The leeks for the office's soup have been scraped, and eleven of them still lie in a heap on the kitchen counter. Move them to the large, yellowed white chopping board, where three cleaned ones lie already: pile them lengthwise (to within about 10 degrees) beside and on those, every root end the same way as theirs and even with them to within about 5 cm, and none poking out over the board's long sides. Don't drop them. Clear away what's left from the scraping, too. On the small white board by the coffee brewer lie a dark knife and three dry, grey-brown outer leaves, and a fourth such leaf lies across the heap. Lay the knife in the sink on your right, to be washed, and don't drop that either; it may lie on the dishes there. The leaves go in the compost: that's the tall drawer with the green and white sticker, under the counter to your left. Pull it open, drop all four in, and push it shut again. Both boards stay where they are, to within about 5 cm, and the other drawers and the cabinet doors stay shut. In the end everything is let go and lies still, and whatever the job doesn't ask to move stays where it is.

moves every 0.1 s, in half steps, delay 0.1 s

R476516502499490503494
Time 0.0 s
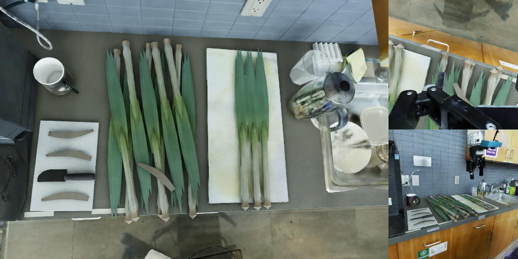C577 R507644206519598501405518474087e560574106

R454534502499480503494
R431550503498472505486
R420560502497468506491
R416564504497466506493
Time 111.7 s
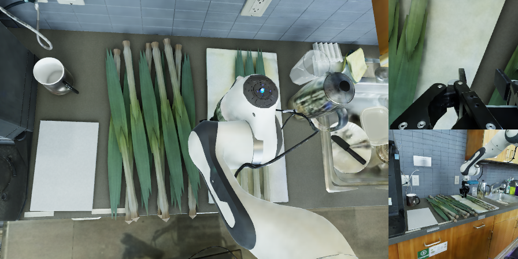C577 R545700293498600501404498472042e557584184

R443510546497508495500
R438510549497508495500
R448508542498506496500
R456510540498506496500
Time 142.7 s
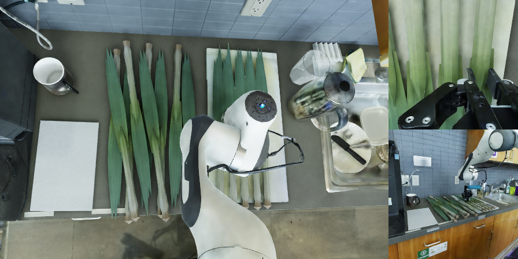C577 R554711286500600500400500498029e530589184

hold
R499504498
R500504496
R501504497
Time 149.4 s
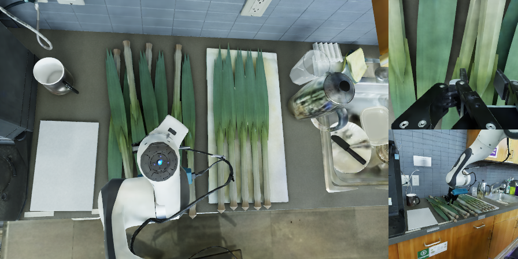C577 R502709279498597524401501484038e523583168

R500502504
R500500504
R497498504
R496498502
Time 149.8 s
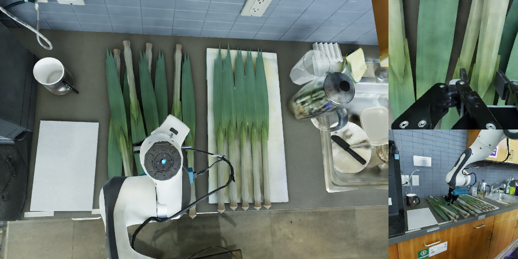C577 R503710279496597523401500483038e523583169

R495498503
R496498502
hold
hold
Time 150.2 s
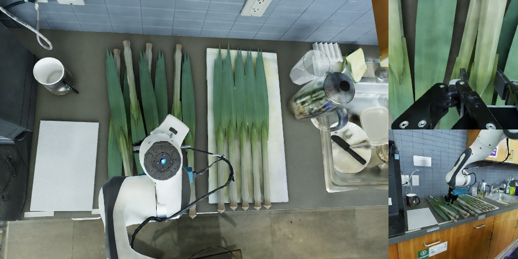C577 R502709279496597524401500483038e523583169

hold
hold
R502500499500500500462
R502500499500500500462
R500500500500500500465
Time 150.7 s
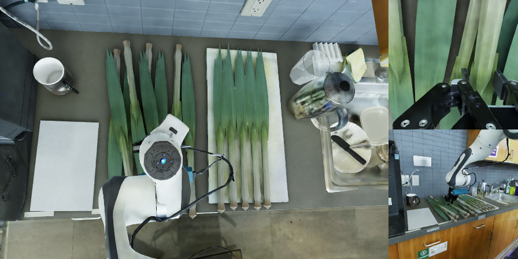C577 R502709280496597524401500483025e523583169

R502500499500500500475
R502500499499500498477
R502500499499500498477
R502500499499500498477
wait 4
R502472499
R502444499
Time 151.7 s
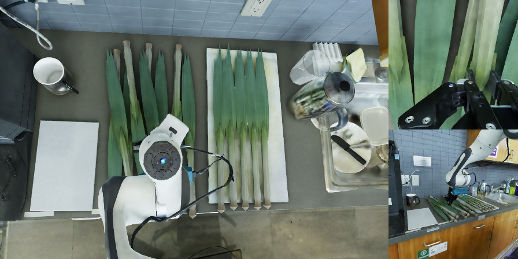C577 R502709280496597524402500483023e524583168

R530426502
R552414499501504502490
R575432496500506504490
R587454492499506507490
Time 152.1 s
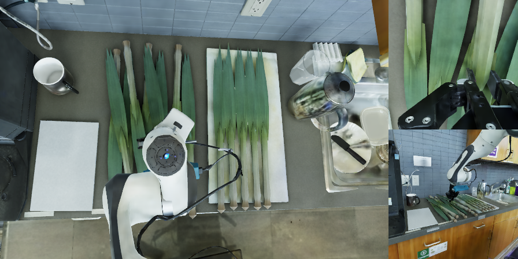C577 R509700283499597525401504483023e527580167

R590474486498506508490
R565488481497502506490
R566490483
R568490486498500505490
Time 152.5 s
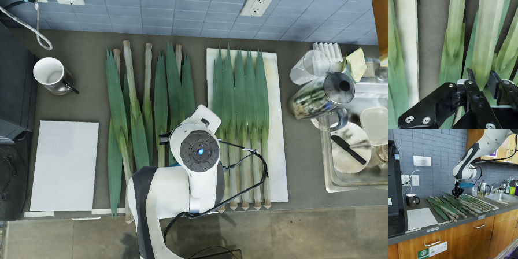C577 R523698283499597524401502487023e532578166

R578490490
R562488489500500504490
R565488490501502506490
R566488492501502506490
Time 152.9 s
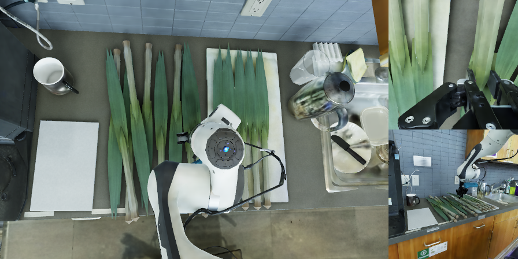C577 R535698284501597523401503489023e536577167

R576488493501502506490
R562488492501500506490e549486494
R562490494502500508490e547486495
R565490495502500508490
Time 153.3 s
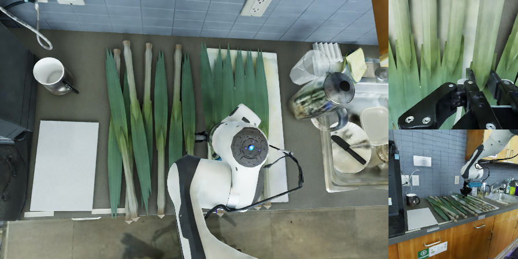C577 R547698285502597523400504491023e539577168

R572488495502500508490
R552490495502500508490
R551490498503502510490
R554490498503502510490
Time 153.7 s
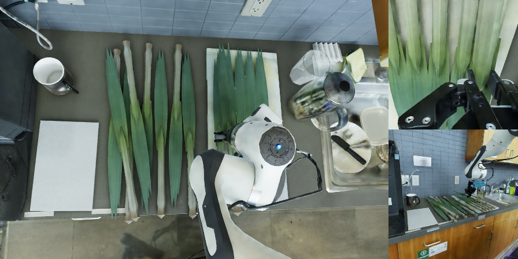C577 R560698285502597523400504493023e543577170

R564490502503502510490
R551490502502500508490
R556492506502502508490
R559492512501502506490
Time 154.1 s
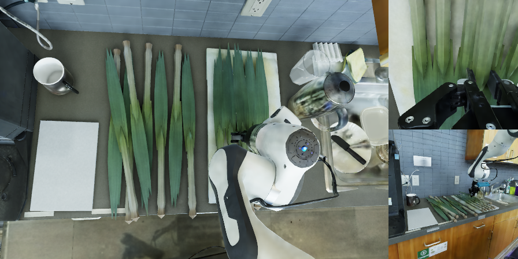C577 R572698285501597523400503495023e545577171

R569494515501502506490
R556496515
R561500517
R565504520502502504490
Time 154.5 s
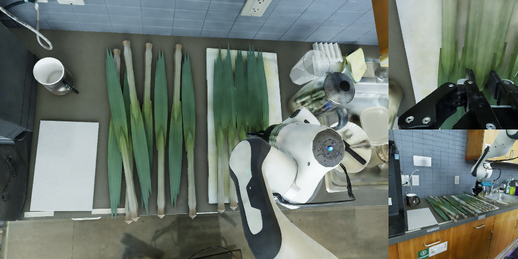C577 R583697285500597523400501496023e548578174

R568504520
R558504519e520514528
R544512519502502504490
R531518520
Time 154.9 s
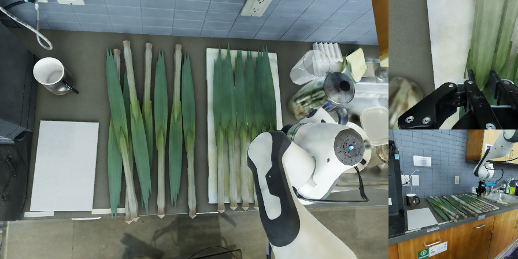C577 R594699286501597523400501498023e549579177

R523520517
R518520517
R516516517
R511512517
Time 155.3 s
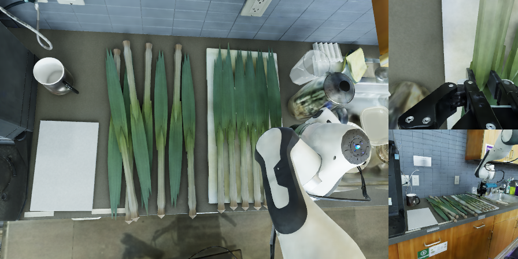C577 R598702286501597522400501499023e551581180

R511510517
R509508516
R509508516
R508506514
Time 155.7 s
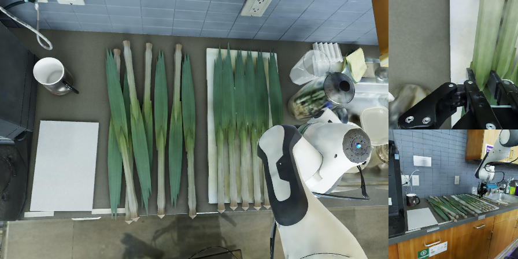C577 R601704286501598522400501498023e551583183

R503502514
R499498514
R496496514
R494496514
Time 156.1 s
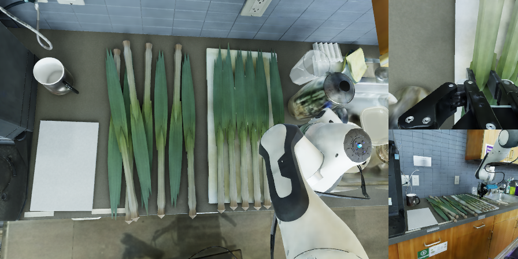C577 R602705287500597522400501498023e551583184

R497496511
R498498505
hold
hold
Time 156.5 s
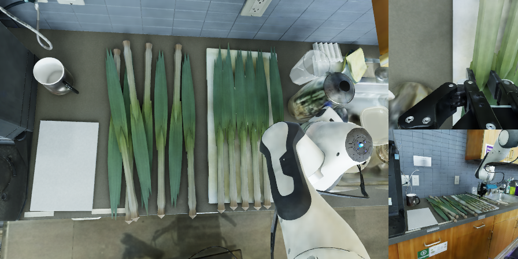C577 R601704288499597524400500498023e552583184

hold
hold
R500514500
R500526500
R502536499
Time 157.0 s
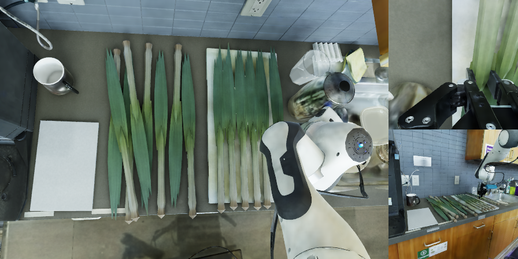C577 R601705288498597524400499498023e552584185

R504540500
R508528502
R507516505502502495490
R508506507503502494514
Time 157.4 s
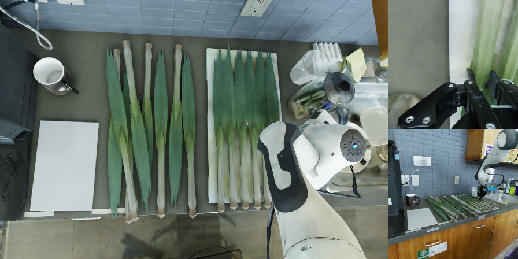C577 R600710287497597522400498498023e552585187

R506500506503502496509
R507500505503502496509
R506500503
R505502502
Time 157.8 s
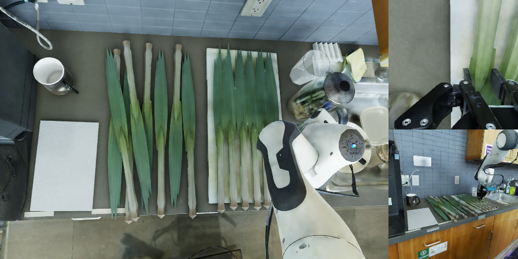C577 R601710288498597523400499498031e551586187

R504504498
R501506497
R500504496
R498504496
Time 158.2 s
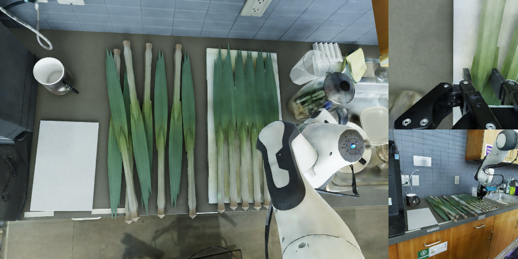C577 R601710289499597524400500498031e551586187

R498502496
R498502496
R499480498
R498458501
R498436501
R498416501
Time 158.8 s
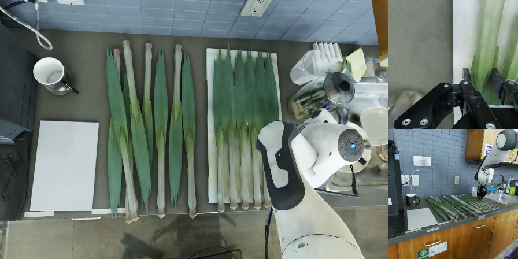C577 R602708289500597524400501499031e551585186

R465428494
R432448487497496504500
R405470480496494505500
R423486475495494503500
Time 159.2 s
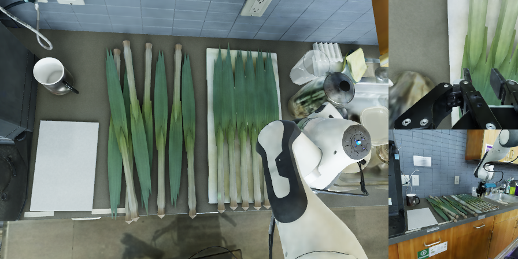C577 R595701291500597526400501499031e550582182

R425490470494494501500
R428488471496496500500
R419486471497496499500
R437484475
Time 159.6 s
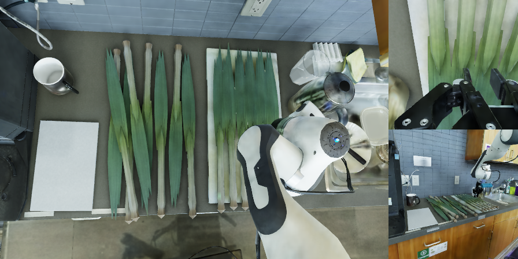C577 R583701290500597524400500497031e547581179

R432484475500496500500e508476460
R430484476500494500500e510476459
R419484475499494503500
R433484477
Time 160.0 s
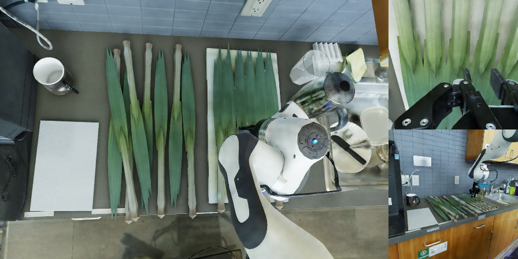C577 R573701289500597524400501495031e546579176

R429484477
R424484477500496500500
R411486478500494500500
R432486480
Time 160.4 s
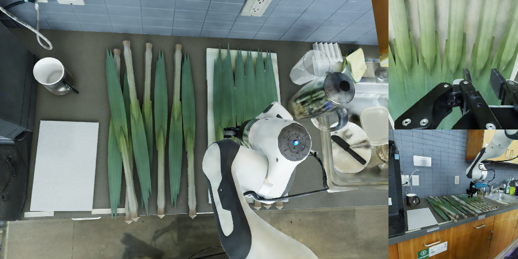C577 R561700288499597524400501494031e544578174

R430488479
R430488479498494501500
R418486478
R435486480
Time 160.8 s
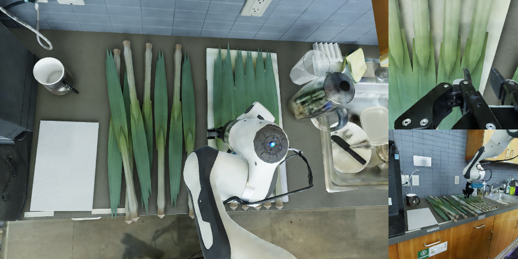C577 R550700287498597524400500492031e542578172

R432488480
R430490479500494500500
R418490478500494500500
R438490481
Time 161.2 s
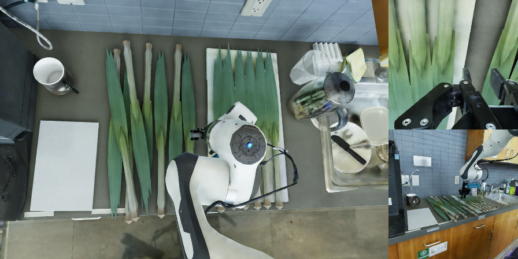C577 R538700287498597524401500490031e540578170

R433490481500496500505
R431490482499496498505
R420490482499494498500
R440490485
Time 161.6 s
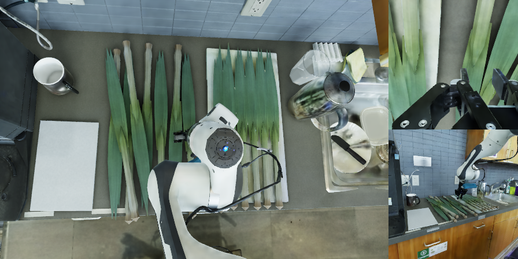C577 R526700285497597524401500488036e537578169

R435490489
R433490493499496498500
R420490495e490502498
R440492498e494502501
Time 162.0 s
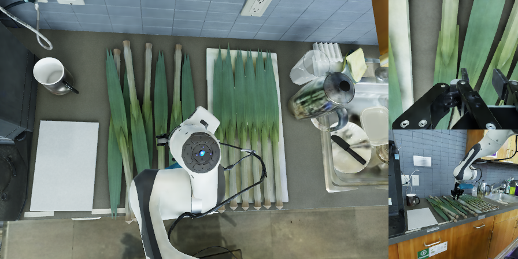C577 R515699283496597525401499486036e535578168

R438494499498496496505
R439496501498496496505
R428498502498494496500
R447500503497496495500
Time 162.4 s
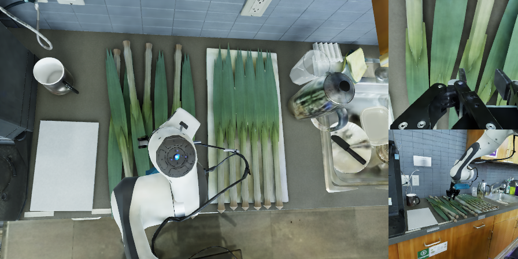C577 R503699282494597525401498484041e533578168

R442502502497496495500
R435504501496496493500
R427502499496496493500
R440502498496496493500
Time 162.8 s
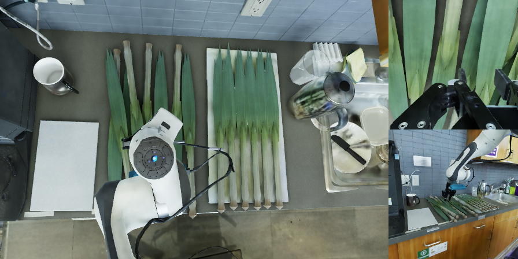C577 R493700281493596526402498482041e529580168

R447502499496496493500
R460502501496498493500
R466502500494498494500
R470500500494498494500
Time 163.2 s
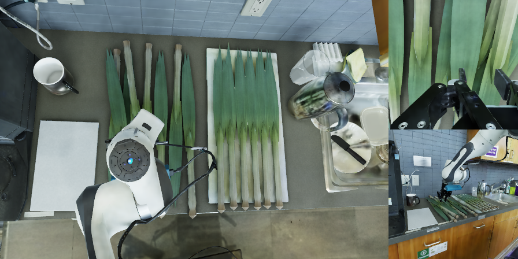C577 R484700281493596526402498481041e526582169

R475500500494498494500
R479500500496498493500
R481500499496498493500
R483500498494498494500
